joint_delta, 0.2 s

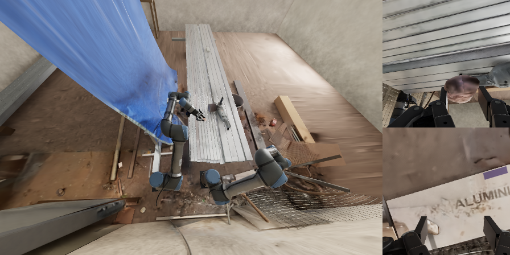R joints -163 -141 -76 134 -95 111, 65 -817 290, 12 -10 -99, -7 -99 10, 68. L joints -101 -147 -32 84 -42 -265, 563 -213 600, -19 -72 -67, 97 -25 0, 40. Camera -118 -8 1564, 51 -6 -86, -5 -100 4

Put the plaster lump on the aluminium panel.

R551522556410530351501 L500500500500500500460
